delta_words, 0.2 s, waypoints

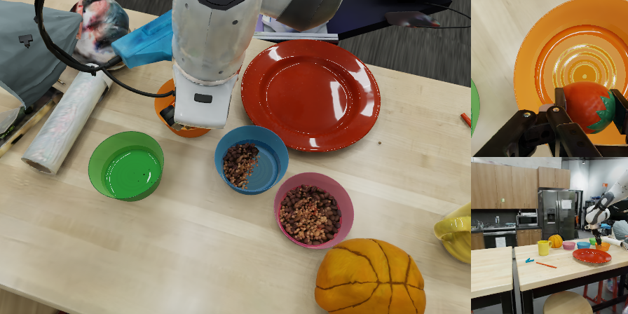R -68 512 342, -19 96 20, 75 1 66, 43. Camera 540, 0 89 45, 100 0 0

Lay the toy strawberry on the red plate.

R right 6 up 41 away 5 tipaway 0 close 40
